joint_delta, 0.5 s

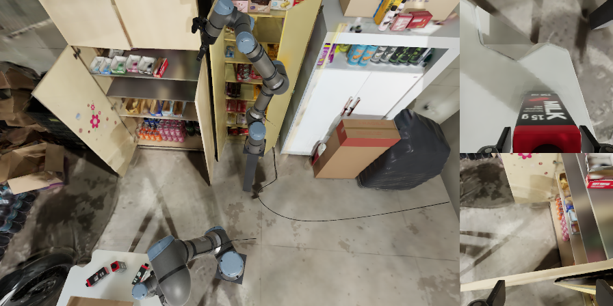R joints -72 -78 -47 -119 81 16, 376 -493 915, 46 -2 -89, -1 -100 2, 88. L joints -46 -122 -129 -19 90 144, 418 647 92, -1 0 -100, -98 19 0, 69. Camera -11 518 1725, 11 -48 -87, -98 -22 0

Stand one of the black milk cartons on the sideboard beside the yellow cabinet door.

L500502499501499500442
